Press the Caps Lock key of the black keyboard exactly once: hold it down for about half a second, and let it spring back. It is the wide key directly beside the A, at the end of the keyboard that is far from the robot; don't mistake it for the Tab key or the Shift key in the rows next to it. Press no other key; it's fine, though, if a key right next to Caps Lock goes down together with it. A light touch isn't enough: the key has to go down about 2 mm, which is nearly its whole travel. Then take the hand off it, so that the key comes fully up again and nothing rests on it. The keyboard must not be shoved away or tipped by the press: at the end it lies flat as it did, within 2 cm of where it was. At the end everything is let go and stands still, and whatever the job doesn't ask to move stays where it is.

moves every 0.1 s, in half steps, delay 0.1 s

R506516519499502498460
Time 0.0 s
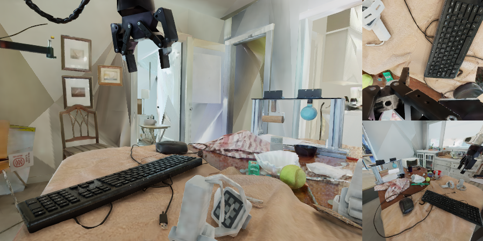C504 R484485359517596524415502553084e383395272

R514534540498504499460
R524562576497508497460
R534586605494510495460
R540602624494512495460
R547610634493512496460
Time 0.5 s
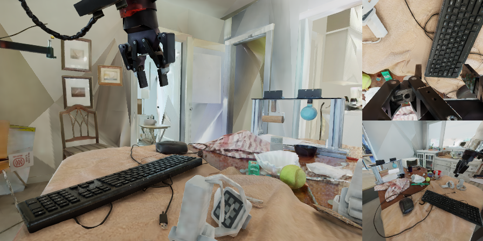C504 R486495369520595522417504556045e391392282

R554608636493512496460
R559608639493512496464
R561608639492512494473
R563608638492514494482
R560602630494514493491
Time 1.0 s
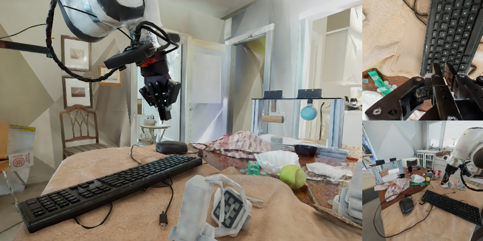C504 R492514391524596516422509561000e412391306

R559596625496512495500
R553582612496510495500
R546570601499508496500
R539554585499508496500
R536544569498506494500
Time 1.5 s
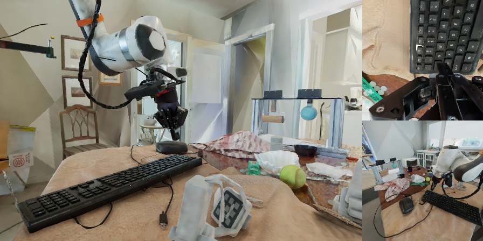C504 R498529409526596512426512566000e428398324

R532532553498506494500
R529524542498504494500
R523516531498504494500
R521510523
R517506516
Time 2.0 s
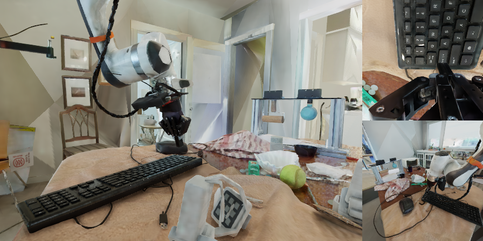C504 R501534416527596511427513567000e432403332

R514504513
R513502509
R512500507
R512498505
R512498505
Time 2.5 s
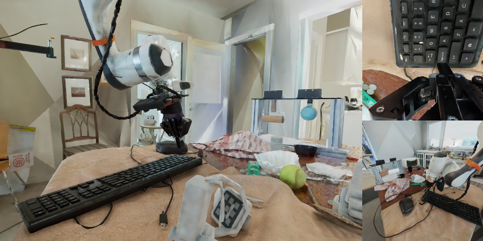C504 R502535417528595511427513568000e433404333

R509498504
R505500503
hold
hold
hold
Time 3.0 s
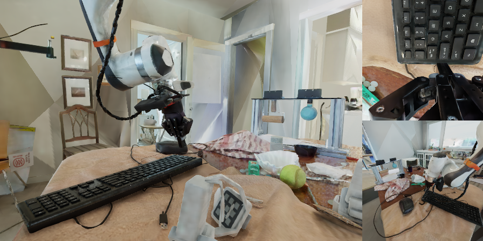C504 R503535418529595511428514568000e433405334

hold
hold
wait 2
R499508504
R498518509
R499528513
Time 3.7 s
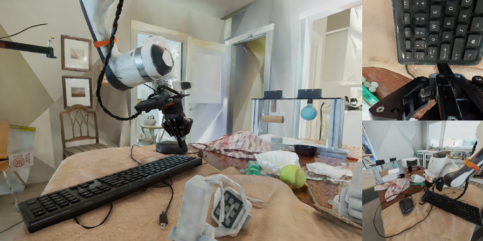C504 R503536418529595510428515568000e434406335

R501534516
R502538516
R506536513
R507538510
R509538510
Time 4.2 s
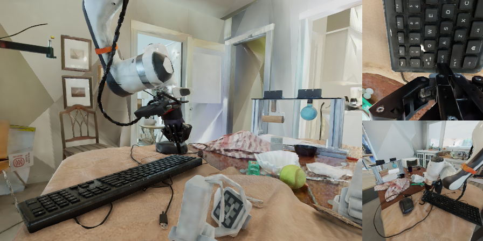C504 R503542418529596508428516568000e435408338

R509534510
R507532510
R507526509
R505526509
R504524507
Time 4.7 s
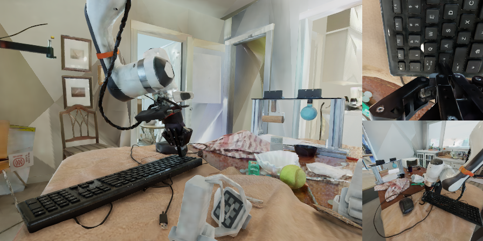C504 R503543418529595508428516568000e435409339

R504520507
R500494508
R496466509
R490430509
R481398506
R470382496
R459378487
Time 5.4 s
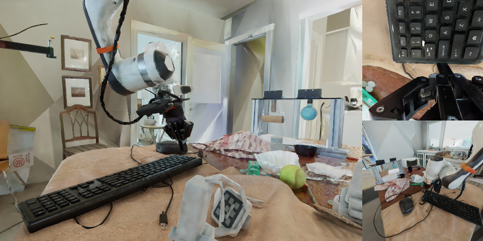C504 R504534421531595509429517569000e433406336

R456400477502498506540
R454424471500496506540
R461458474500496508540
R467480478500496508540
R472496483502496508540
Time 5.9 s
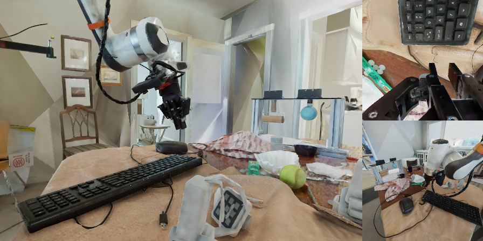C504 R501519419532594509430517569032e427399328

R475500486502496506540
R478500490502496506540
R481498491502496506539
R484496494504496505530
R490496495503496503522
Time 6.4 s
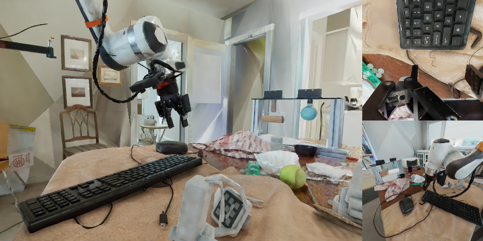C504 R498520418529595509429516568071e426399327

R497496497502498501513
R500498500502498499505
hold
R502502506
R502504506
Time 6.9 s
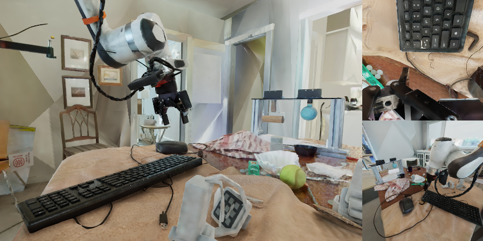C504 R498519417529595510428515568084e425398326

R503502503
R503502503
R503502503
R502504501
R502504501
R502504501
R502504501
R502502501
hold
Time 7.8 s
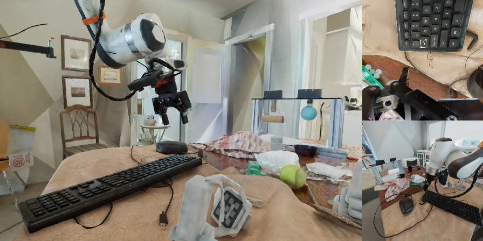C504 R498519418529595510428514568084e425398326

hold
hold
hold
hold
hold
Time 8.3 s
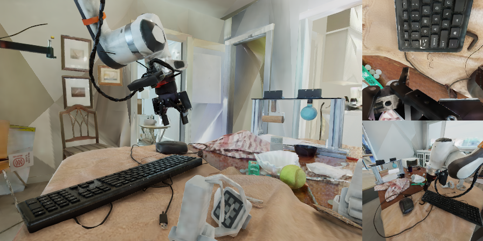C504 R498519418529595510428514567084e425398326

hold
hold
hold
hold
hold
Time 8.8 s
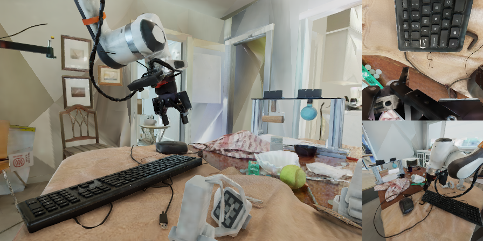C504 R498519418529595510428514568084e425398326

hold
hold
hold
hold
hold
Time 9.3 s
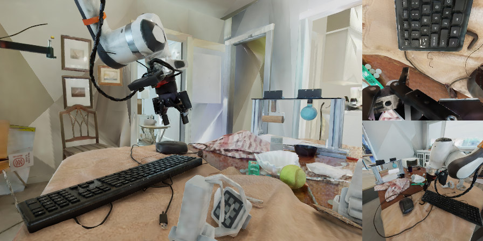C504 R498519418529595511428514568084e425398326

done
